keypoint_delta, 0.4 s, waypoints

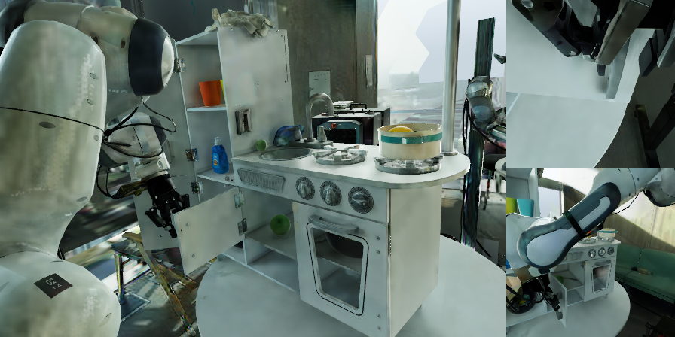R -248 370 833, 29 93 -23, -61 -1 -79, 38. Camera 204, -3 24 97, 99 10 0

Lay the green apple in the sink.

R448405501542472531585475519
